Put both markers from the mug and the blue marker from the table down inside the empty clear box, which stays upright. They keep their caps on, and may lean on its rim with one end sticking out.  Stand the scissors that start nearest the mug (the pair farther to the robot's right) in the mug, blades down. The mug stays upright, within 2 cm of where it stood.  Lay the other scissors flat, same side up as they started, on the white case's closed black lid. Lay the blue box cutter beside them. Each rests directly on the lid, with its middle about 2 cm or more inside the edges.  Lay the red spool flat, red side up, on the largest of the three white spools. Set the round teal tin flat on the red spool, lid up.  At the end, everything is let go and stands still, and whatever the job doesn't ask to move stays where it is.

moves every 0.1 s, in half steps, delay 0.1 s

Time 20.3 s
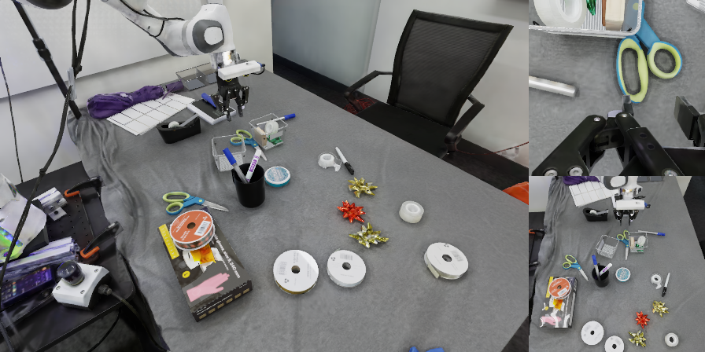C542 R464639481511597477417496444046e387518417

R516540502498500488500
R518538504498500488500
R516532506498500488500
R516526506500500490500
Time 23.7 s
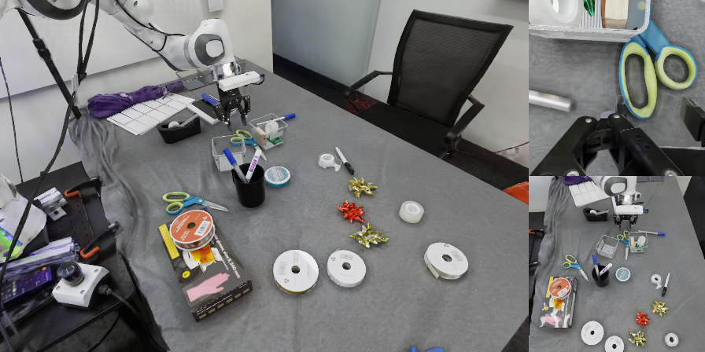C542 R466648479515595474417498445056e387524419

R516522508
R518522508
R518524508506500498500
R518518508506500498500
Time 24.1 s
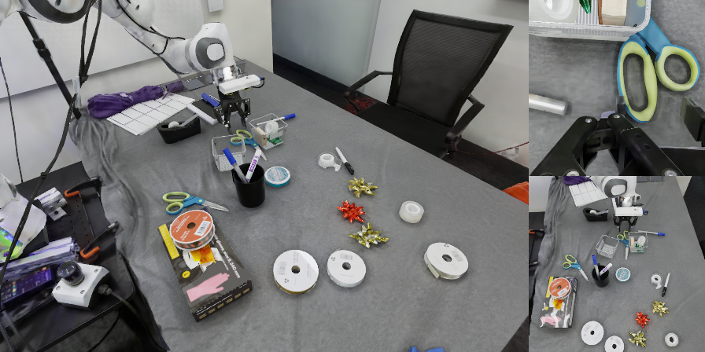C542 R466650479515595473417497445056e388525420

R518514510506500496500
R516508512506500496500
R516506512506500496500
R516504512506500498500
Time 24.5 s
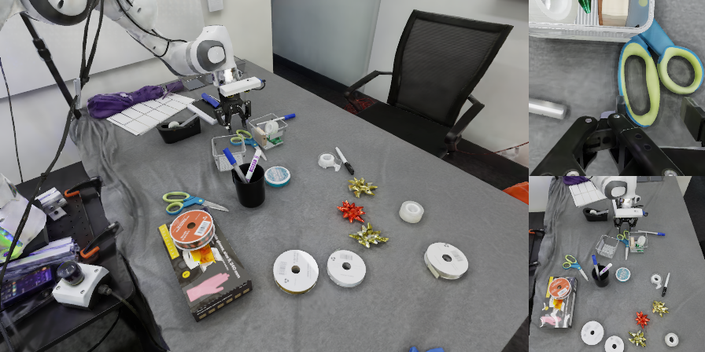C542 R466652478515595473417497445056e388526420

R514504512
R512504508
R508506506
R502504504
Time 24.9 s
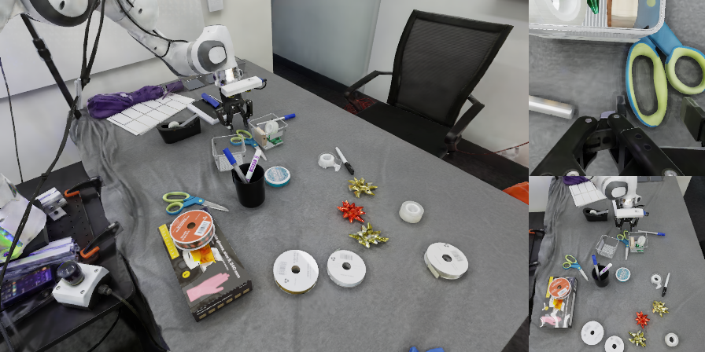C542 R468652479516595475417499445056e389527420

R500502504
hold
hold
hold
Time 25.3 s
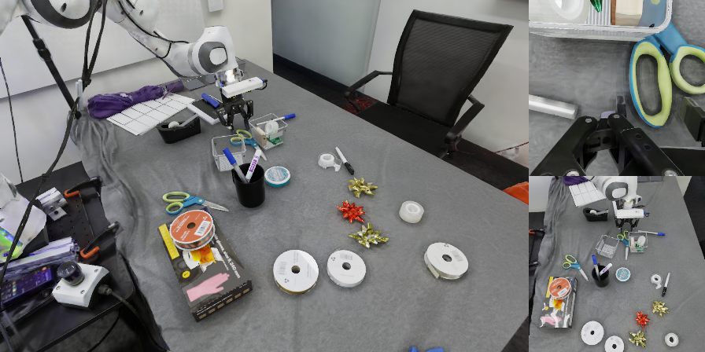C542 R468653480516596476417500445056e389528420

hold
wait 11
R498500498498500500460
R498500498498500500460
R498498498498500500460
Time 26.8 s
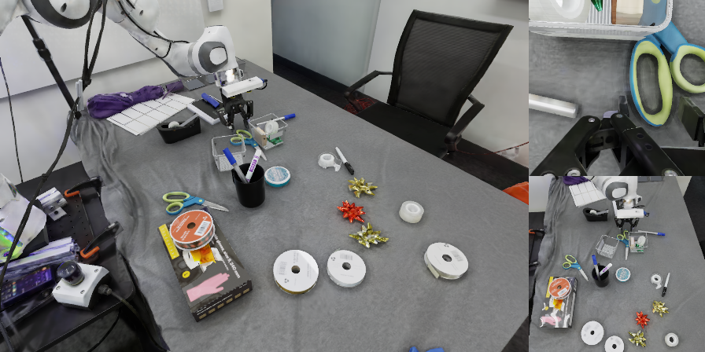C542 R468653480516596476416500445048e389528420

R498498498498500500460
R498498498500500500465
R498498498500500500465
R486480506500500500465
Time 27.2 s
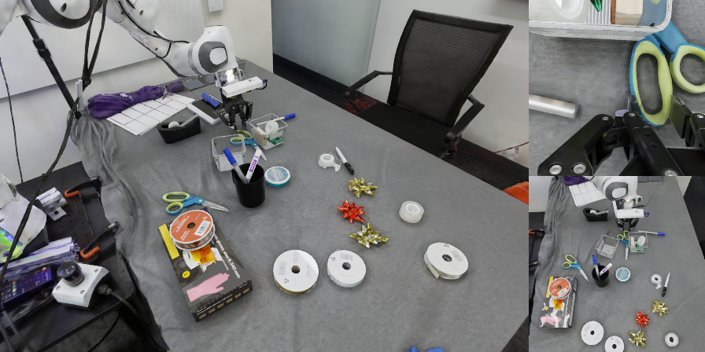C542 R468653480516596476416500445035e389528420

R472462513
R451436541
R432412562
R420394580
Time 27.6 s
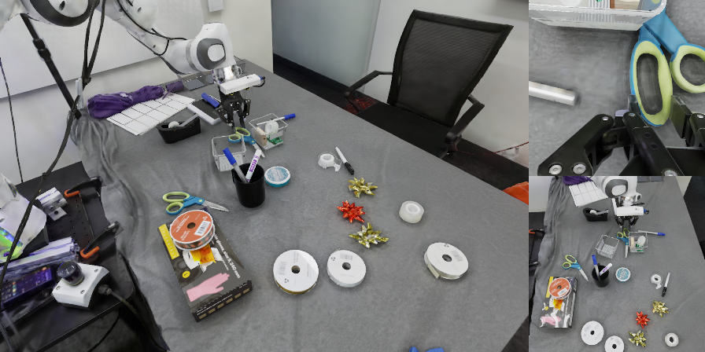C542 R465650483515596476417499444035e387526421

R416386588
R426394576500516498490
R436408558500530496490
R455430533500544496490
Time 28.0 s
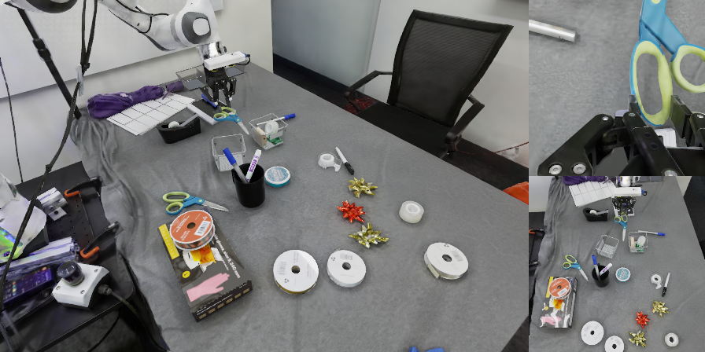C542 R452635496514596475416499446035e381521423

R470448515498552496490
R482460504498556496490
R488464500500558496490
R490468502500558496490
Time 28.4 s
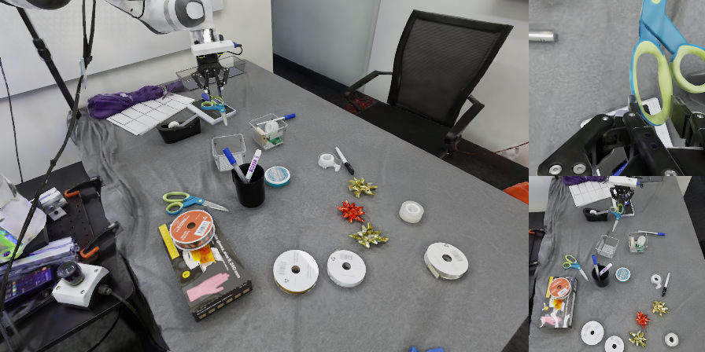C542 R445627499507596472406498467035e379520424

R488470502498558494490
R488472504498558494490
R490474506498558494490
R494478506498558494490
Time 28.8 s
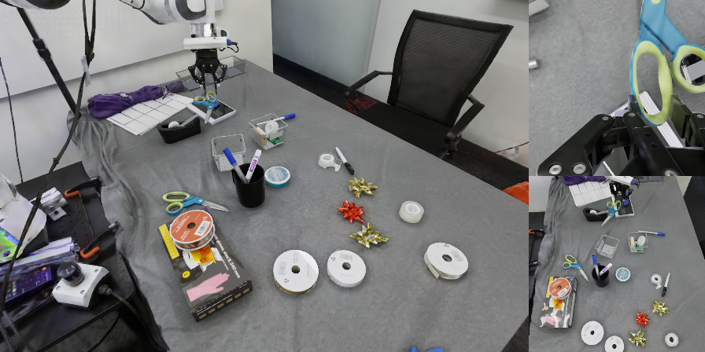C542 R442622499499596471400497494035e379520424

R498480506498558494490
R502484506498560494490
R504488506496560494490
R508492504496560494490
